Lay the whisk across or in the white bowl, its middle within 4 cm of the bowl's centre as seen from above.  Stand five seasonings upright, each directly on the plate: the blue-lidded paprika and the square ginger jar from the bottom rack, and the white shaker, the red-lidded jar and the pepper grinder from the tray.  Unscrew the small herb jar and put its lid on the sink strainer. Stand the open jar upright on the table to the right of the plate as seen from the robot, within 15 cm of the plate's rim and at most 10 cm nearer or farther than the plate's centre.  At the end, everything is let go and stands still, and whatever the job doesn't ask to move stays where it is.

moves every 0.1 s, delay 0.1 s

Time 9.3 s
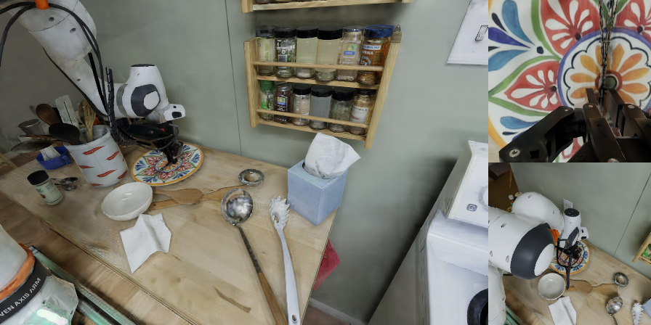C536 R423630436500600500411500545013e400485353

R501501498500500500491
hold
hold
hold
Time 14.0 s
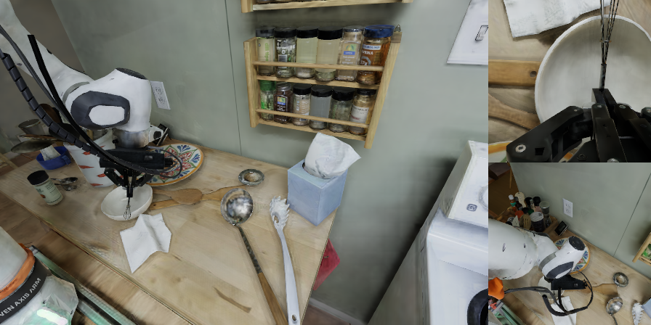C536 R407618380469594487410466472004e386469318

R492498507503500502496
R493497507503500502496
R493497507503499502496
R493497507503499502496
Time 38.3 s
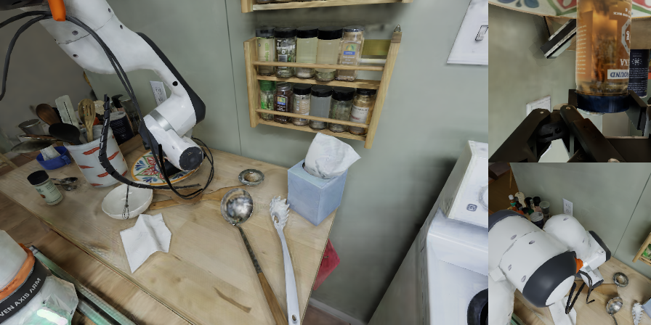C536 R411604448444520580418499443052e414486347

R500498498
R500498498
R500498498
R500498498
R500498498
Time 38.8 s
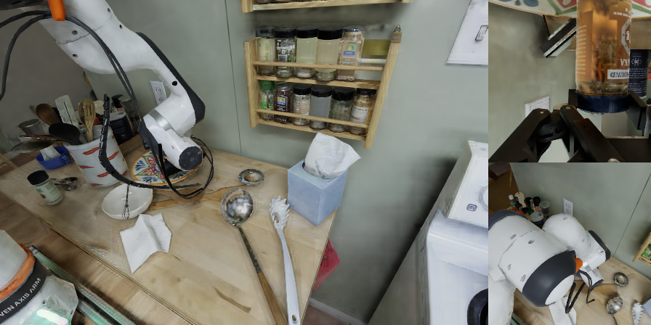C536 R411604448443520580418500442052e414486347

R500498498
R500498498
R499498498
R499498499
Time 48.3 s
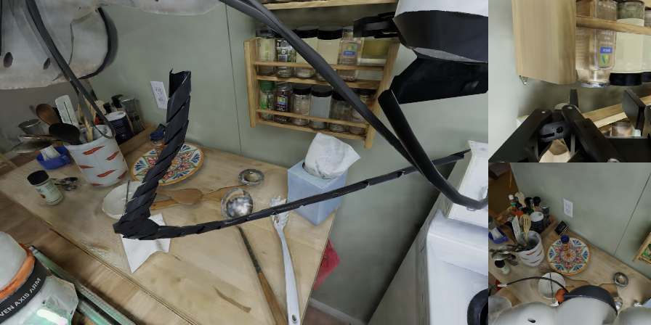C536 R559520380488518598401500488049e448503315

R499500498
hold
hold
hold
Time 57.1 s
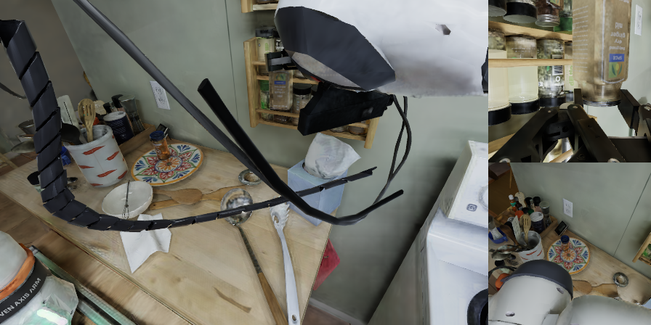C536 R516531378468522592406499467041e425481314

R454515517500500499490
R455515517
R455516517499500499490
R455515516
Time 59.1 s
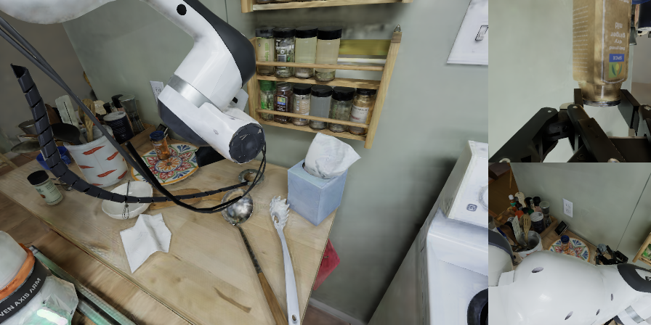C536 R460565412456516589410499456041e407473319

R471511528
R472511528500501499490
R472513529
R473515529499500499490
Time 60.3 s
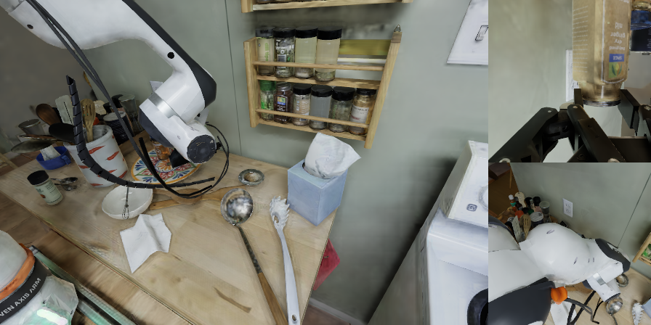C536 R431584437453516587412499452041e409477332

R500525519
R504524516
R505521514
R505519513
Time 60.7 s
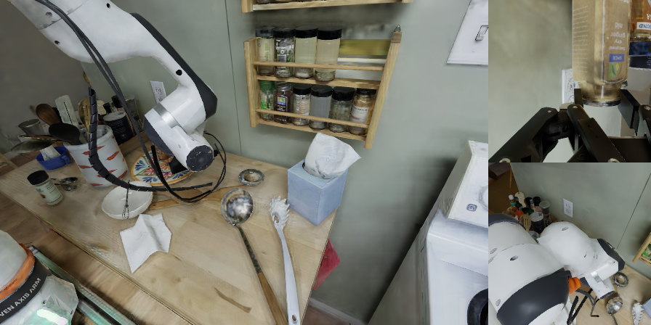C536 R428593440452517586412499452041e414481338

R504517512
R504511511
R505509510
R505507509
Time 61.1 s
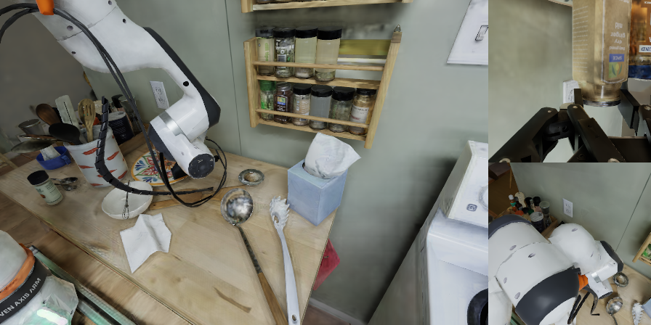C536 R428599442452516586412499452041e417484341

R505506508
R505506508
R505507508
R505506508
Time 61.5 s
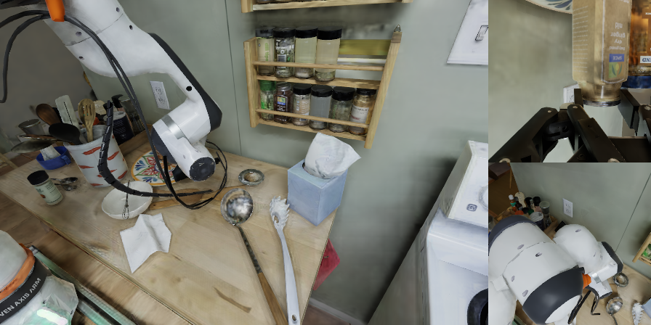C536 R428602442452516586412499452041e419486342

R505504508
R505501507e496501507
R505498507e494500505
R504497506
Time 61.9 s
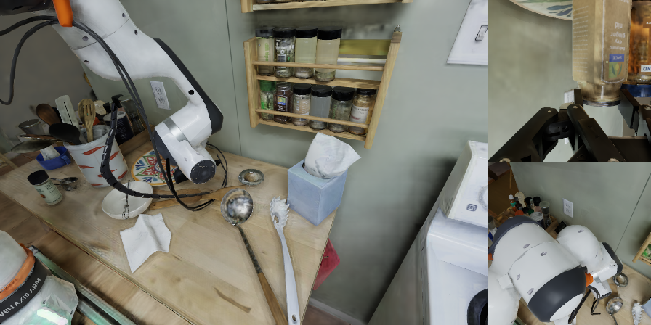C536 R428604443453517586412499452041e420487344

R505495506
R505495504
R505495503
R503496502
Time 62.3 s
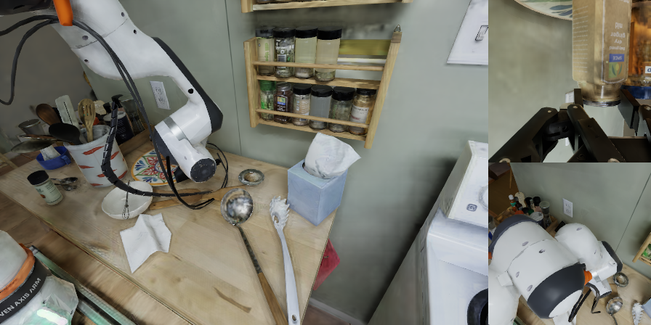C536 R428604444453517587412500452041e419488345

R501497501
R500497500
R500497499
R500497499
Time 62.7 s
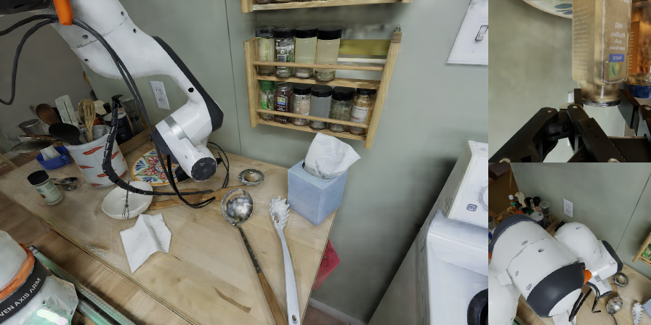C536 R429604444453517587412501453041e419488345

R500498499
R499498499
R499499499
R499500498
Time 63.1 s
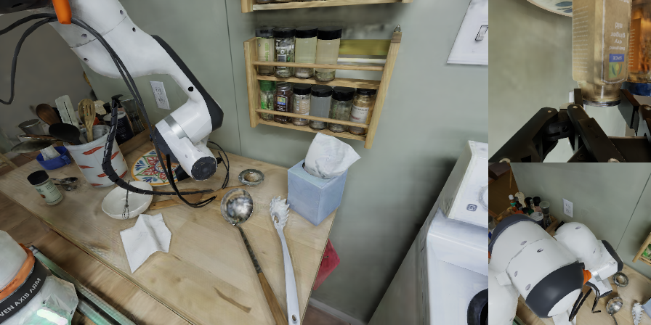C536 R429603444454517587412500453041e418487345

R498501498
R498501498
R498501498
hold
hold
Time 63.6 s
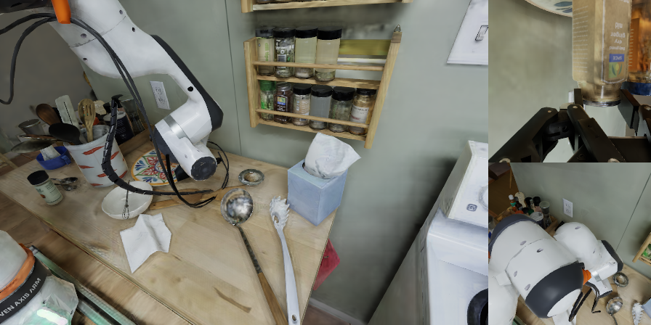C536 R429603444454517587412500453041e418487345

hold
hold
hold
R500500500500500500515
R500500500500500500515
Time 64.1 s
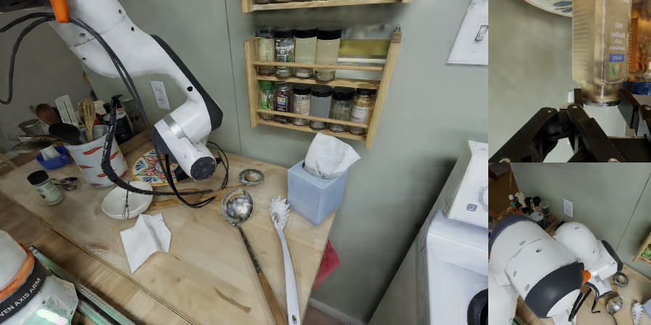C536 R429603444454517587412500453041e418487345

R500501500500500500515
R500501500500500500509
hold
R500502500
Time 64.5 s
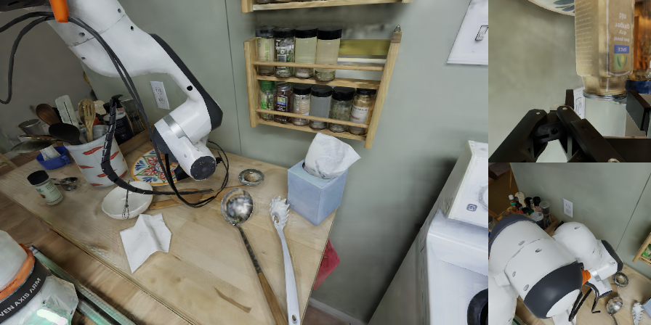C536 R429603444454517587412500453056e418487344

R500502500
R500502500
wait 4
R504497493
R508492485
R512482475497500498500
R514472467494499496500
R509464468487499493500
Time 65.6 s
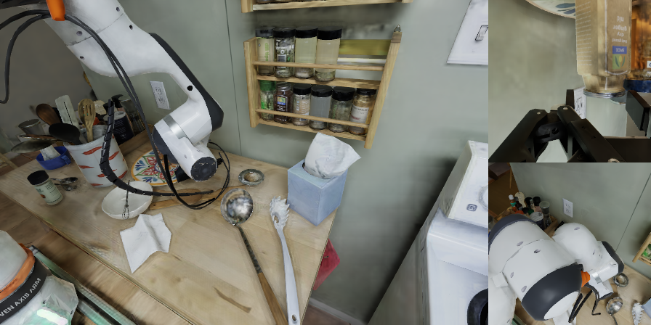C536 R431602441454519587411500453056e417485342

R503459472481499490500
R495457478477499488500
R489457482476499487500
R484460483475499486500
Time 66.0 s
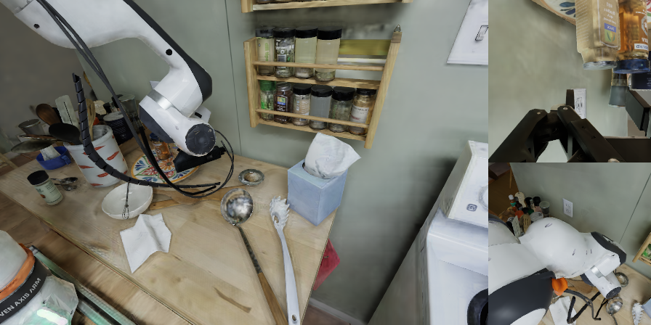C536 R435593435457538582412499453056e405476332

R482463482475499486500
R480465481476498485513
R478466480477497485513
R474467478477497485511
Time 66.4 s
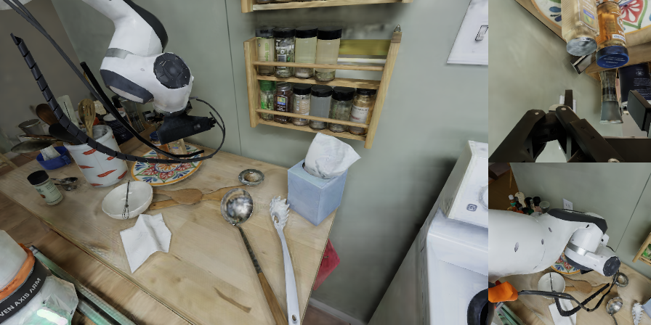C536 R430582431462563568413500451063e389470319

R471468477477496485500
R468469477479496485500
R467471477480495485500
R466473475481495486500
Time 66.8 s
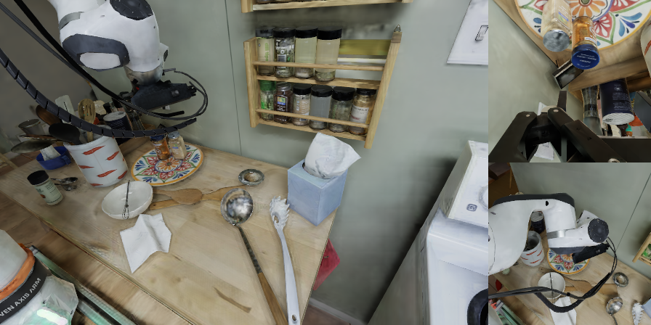C536 R421572427470582550415502447069e376469308

R466474474481494487500
R467474473481494487500
R469474473481494487500
R470473475481493486500
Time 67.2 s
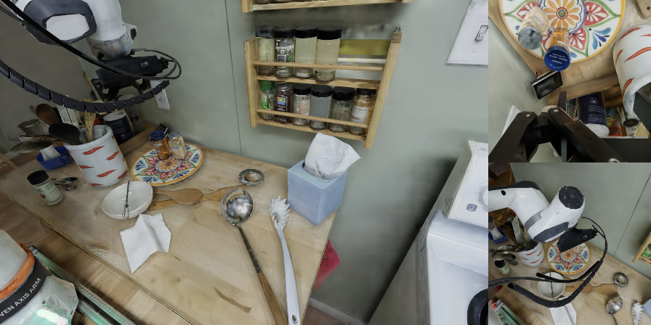C536 R409564422480592533420503440069e366471300

R470474476481493486500e480507488
R469476478482492486500e484506490
R468477479483492486500
R465480480484491486500
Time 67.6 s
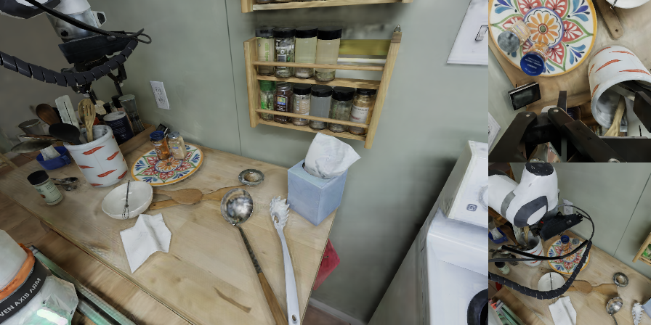C536 R398557415491598516426504433069e359473295

R463481480484490486500
R462483480485489486500
R462485480486488486500
R462487480488488486500
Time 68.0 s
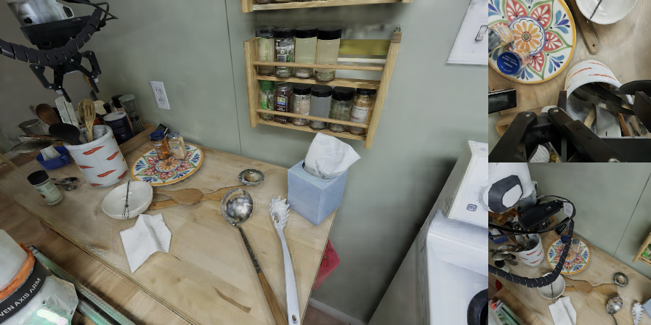C536 R385553410504600502434504425069e355475292

R462489480489487486500
R462491480490487486500
R462492480490486487500
R462494481491486487500
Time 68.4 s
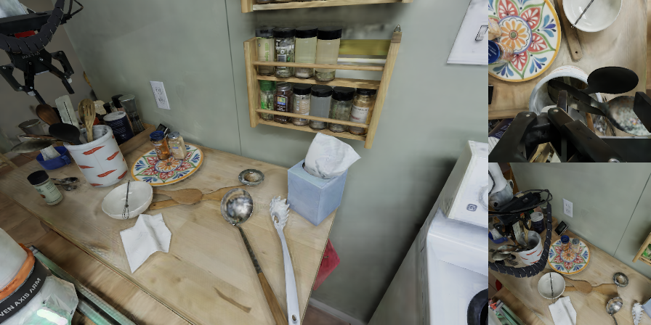C536 R372552404517598494446504416069e352477289

R462494482492486487500
R461496483492486487500
R461497484493486487500e503499500
R461499485493486488500
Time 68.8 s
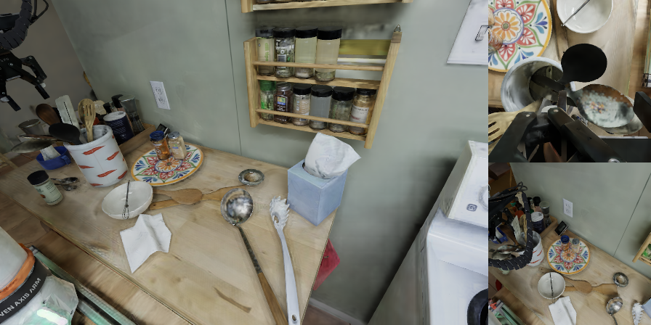C536 R359552399529595491461504408069e351478286

R460501486494486489500
R460504488494486489500
R460507490494486490500
R460509491495487490500
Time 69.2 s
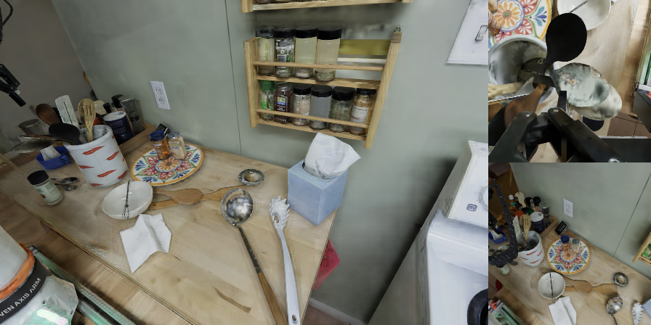C536 R346555394541591494476504403069e350479284

R459511492495487491500
R459512493496487492500
R459513495496486493500
R460516497497487493500
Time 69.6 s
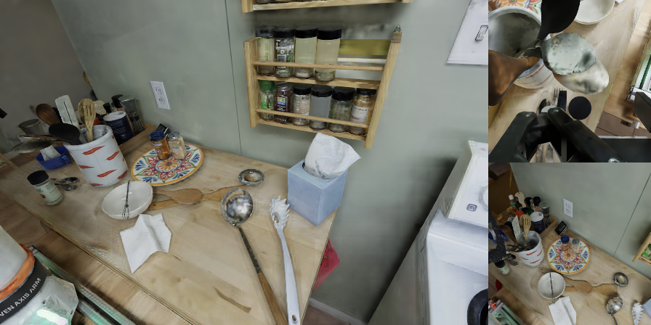C536 R333560390550587498491503400069e349479284

R460519499498487494500
R464526504498489495500
R469530508498490496500
R480535513498494498500
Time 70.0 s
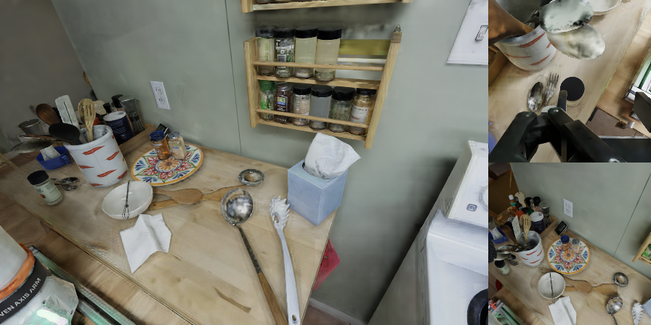C536 R322568387556583504505502400069e348479288

R488538516498497499500
R498539516
R504539515e498496530
R505528511e502495524
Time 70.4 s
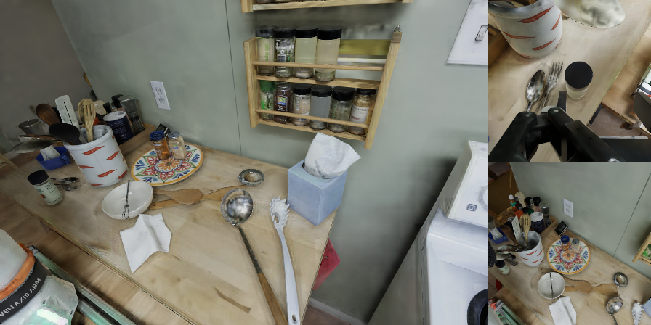C536 R319580389558581506509501400069e343480294

R507523508
R506519506
R507518506
R506516505
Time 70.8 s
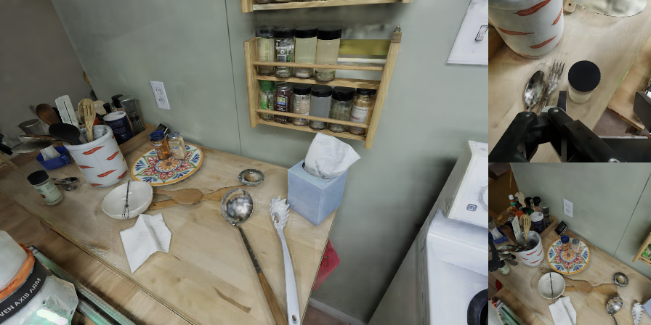C536 R322589391558581505508500400069e342480297

R504510505
R502508505
R501506505
R501507505
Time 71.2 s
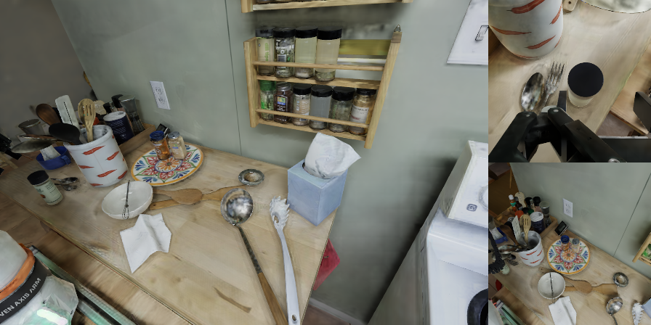C536 R325593391558581505508500400069e341480298

R502507505
R502507505
R502507505
R500504505
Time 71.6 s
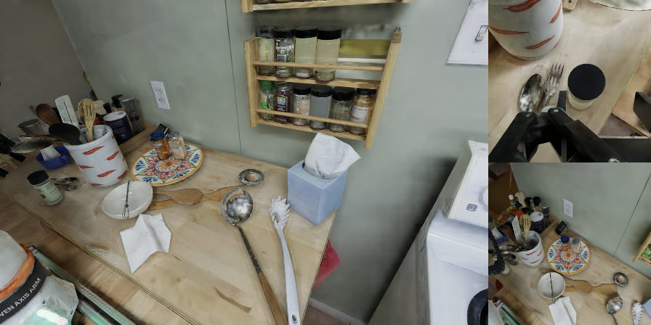C536 R326595391558581505508500400069e341480298

R499502505
R497500505
R496499505
R496498505
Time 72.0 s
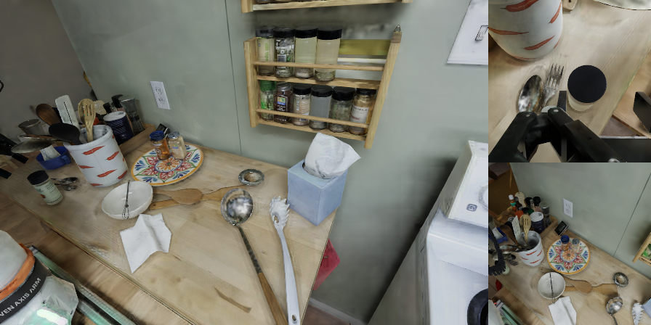C536 R327596391558581505508500400069e341481299

R496498505
R496498504
R496498503
R496498502
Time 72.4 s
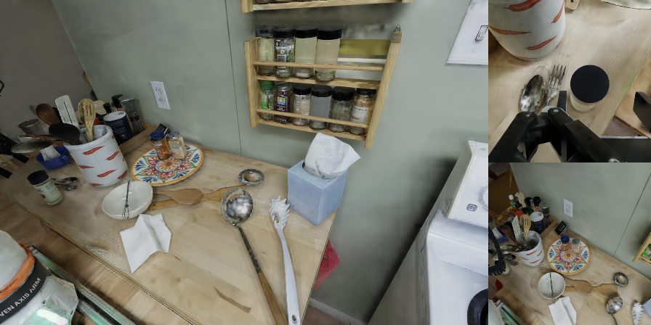C536 R327597392558581505509500400069e341480300

R498498501
hold
hold
hold
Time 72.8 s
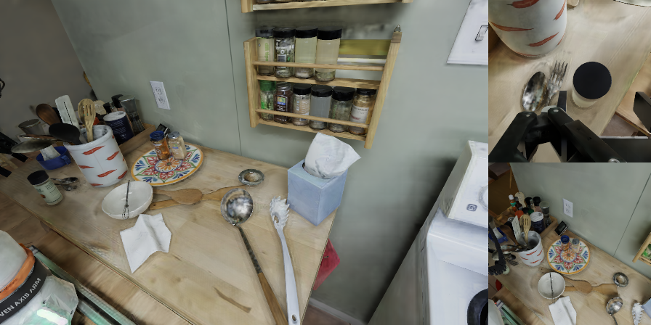C536 R326596393557582505509500400069e342479301

hold
hold
hold
hold
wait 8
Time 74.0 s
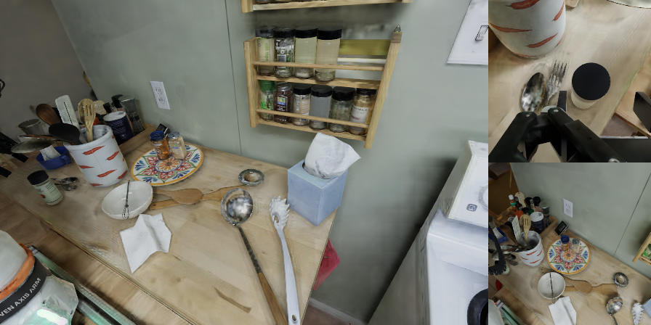C536 R326596392557582505508500400069e342479301

hold
hold
hold
hold
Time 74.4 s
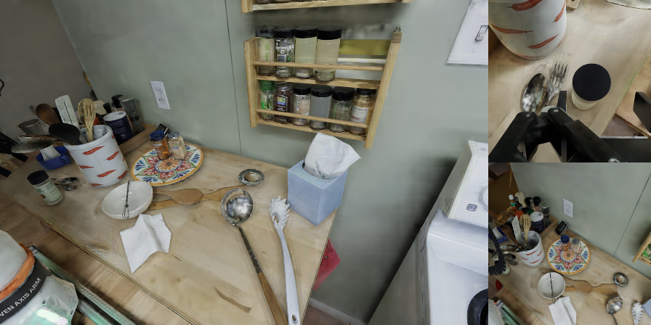C536 R327596393558582505509500400069e342480301

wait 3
R503504501
R506508502
R509512503
R511516504
R512520506
R512523507
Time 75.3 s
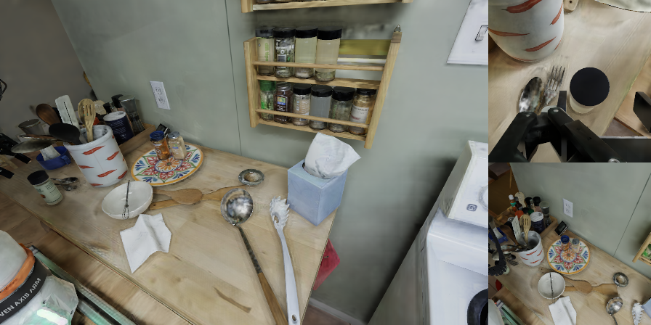C536 R329598392558581504508499400069e342480301

R509519506
R508518506
R506517505
R505517505
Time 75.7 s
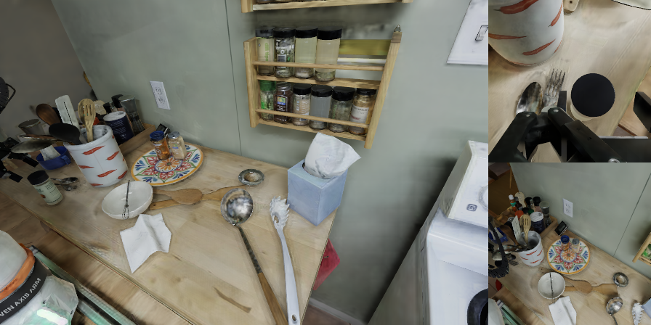C536 R332602393559581504508500400069e340480302

R504515505
R504515505
R504514505
R504515505
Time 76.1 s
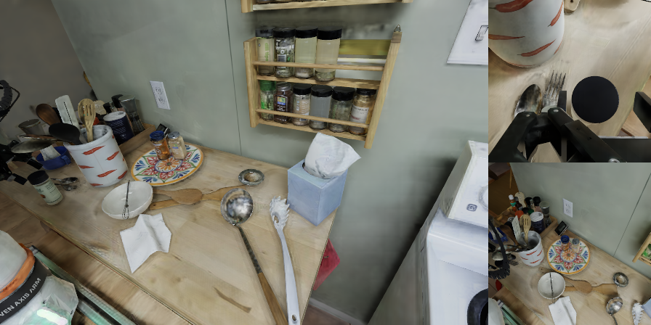C536 R334604393559581505508500400069e339481303

R504515505500499503500
R503514504500499503500
R501511504500499503500
R499509504
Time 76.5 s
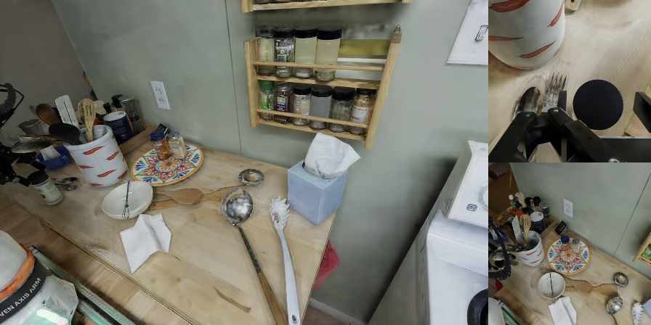C536 R335606393559581505508500400069e339481303

R498508504
R498508504
R498508504
R499507503
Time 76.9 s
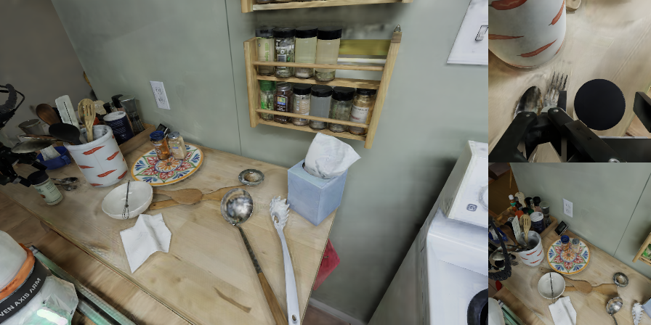C536 R335607394558581505509501400069e339481303

R500505501
R499502500
R499501499500500500460
R499500499500500500460
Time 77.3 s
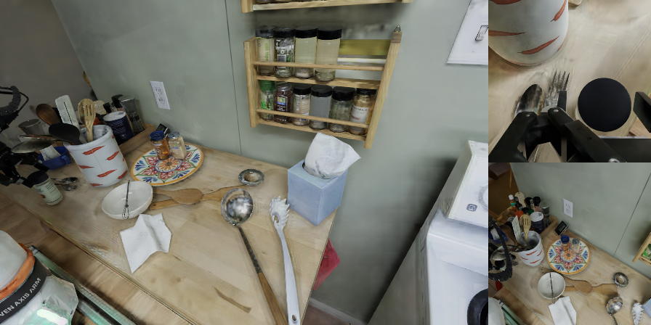C536 R335609394557582505509500400068e338482304

R499500500500500500460
R500499500500500500460
R500499500500500500460
R500499500500500500460
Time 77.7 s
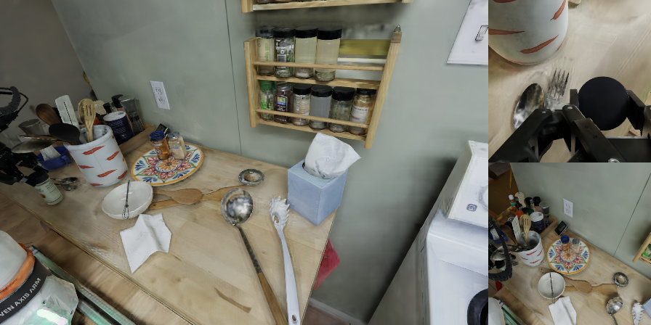C536 R335609394557582505509500400049e338482304

R500499500500500500460
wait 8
R495488500
R491477499
R485465498
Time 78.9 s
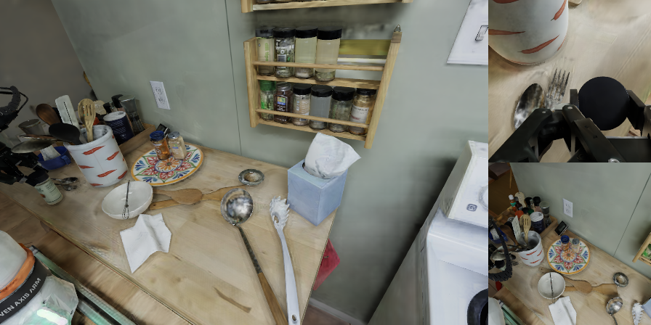C536 R335608394557582506509501400049e338482303

R482457497
R479449497499501499490
R479444498498502499490
R480440499498503499490
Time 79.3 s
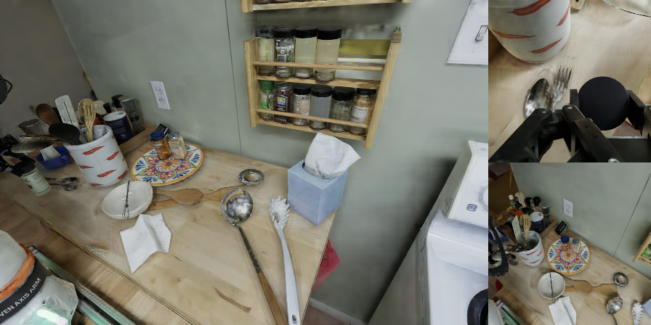C536 R329597394557582506508502400049e341480300

R481437500498504499490
R485435500498506499490
R488434499499508499490
R493434497499512499490
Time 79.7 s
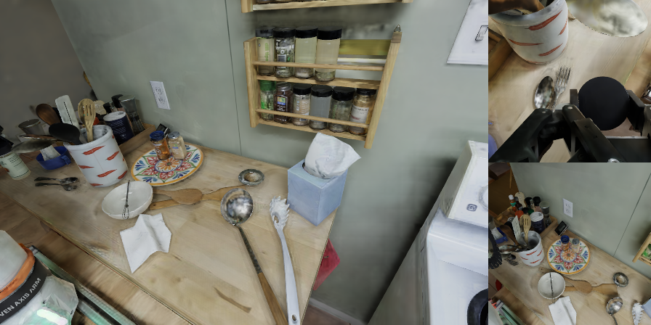C536 R323579394557582504504502400049e344479298

R497434495499515499490
R503434492499520500490
R506435489499524500490
R510435488499527501490
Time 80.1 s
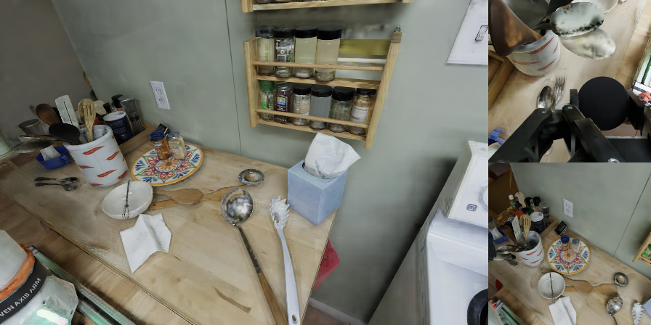C536 R321560393557582496491501400049e345478298

R512436488500528500490
R517442489500530500490
R521447488500531500490
R527460488500531500490
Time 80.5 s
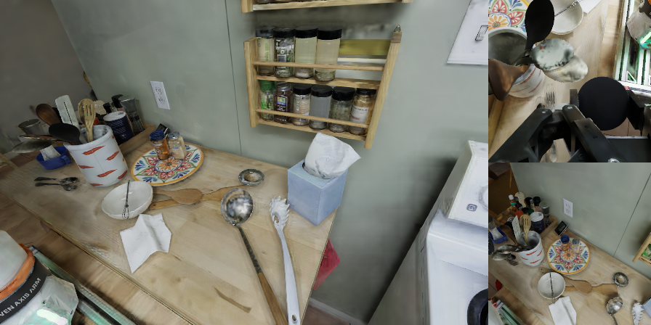C536 R325543390554582481466500406049e346478301

R533470487500531499490
R538482486500532499490
R542491485500532498490
R545498484500532498490
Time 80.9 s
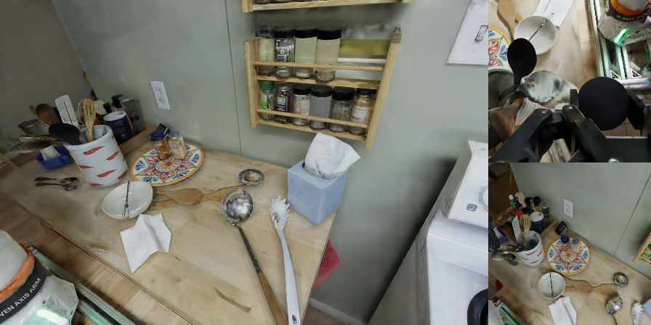C536 R334535387544583467441499419049e347477302

R548503483499532497490
R549506481499532497490
R549507480499532497490
R548508480499532497490
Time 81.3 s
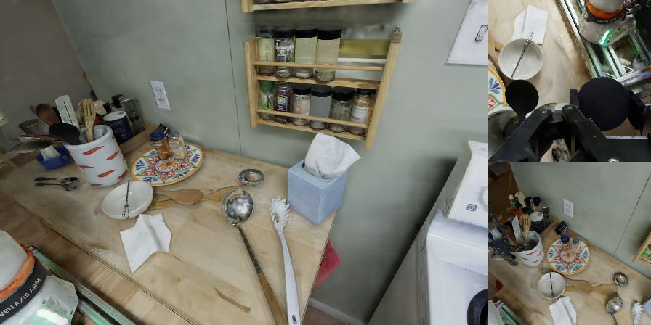C536 R347535384532583455421498439049e347477301

R548508480499533497490
R547508480499533497490
R547508479498533497490
R545509481498532497490e498501504
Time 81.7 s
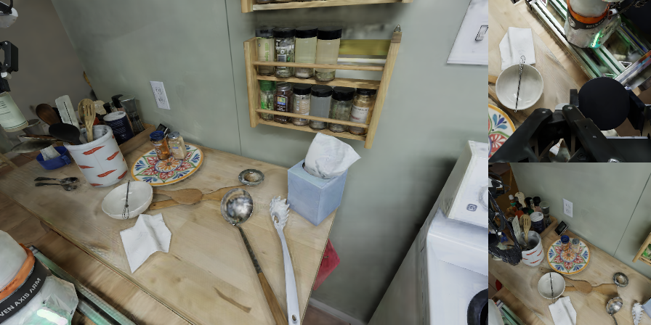C536 R360537380518584448407498465049e346478300

R544510483498532498490e500499507
R542512487497532498490
R541514491498533498490
R540517496498533498490
